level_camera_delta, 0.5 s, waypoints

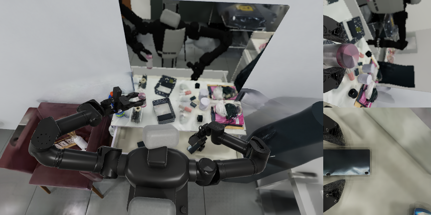R 268 1251 457, -14 98 -11, -63 -1 78, 72. L -116 862 645, 77 31 56, 59 0 -81, 45. Camera 1129, 1 84 55, 100 -1 0

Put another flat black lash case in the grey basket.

R499504499500500500501 L500500500500500500489
